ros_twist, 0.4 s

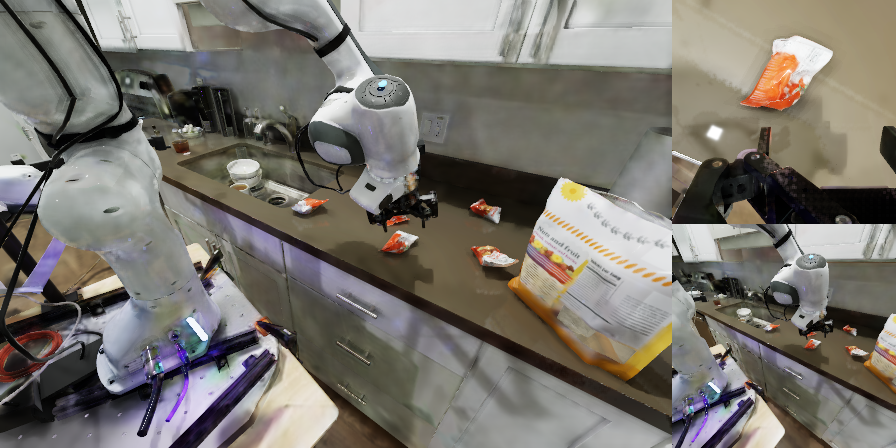R 458 -219 119, 45 6 -89, 58 -77 24, 81. Camera -8 -485 481, 56 60 -57, 73 -68 0

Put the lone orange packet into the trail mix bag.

twist: {linear: {x: 0.067, y: 0.069, z: 0.023}, angular: {x: 0.40, y: 0.04, z: -0.93}}
gripper: {position: 0.087}
